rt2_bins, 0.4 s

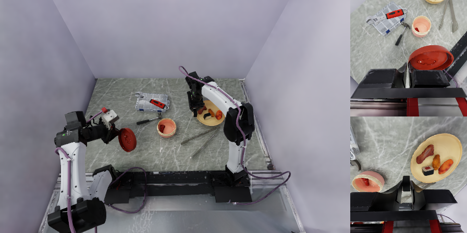R 381 -134 112, 28 0 -96, 9 -100 3, 23. L 197 260 189, 54 -61 -58, -74 -67 1, 4. Camera -122 8 857, 52 -3 -85, -2 -100 2

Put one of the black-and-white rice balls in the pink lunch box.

0 102 182 126 129 130 232 204 128 128 128 128 128 128 255
